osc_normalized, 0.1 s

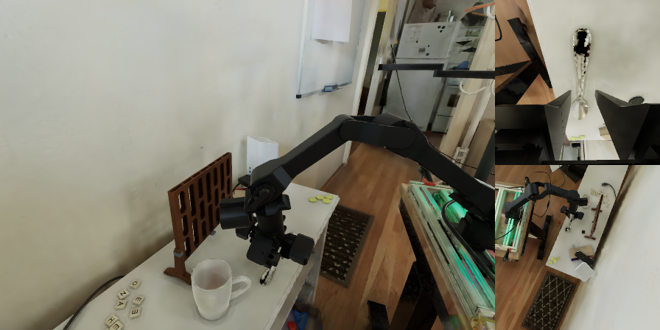R 425 88 42, -6 -33 -94, 98 -19 1, 36. Camera 330 565 502, 32 -86 -41, -94 -35 1

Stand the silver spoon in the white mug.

[-0.012, -0.002, -0.028, 0.000, 0.000, 0.000, 0.15]
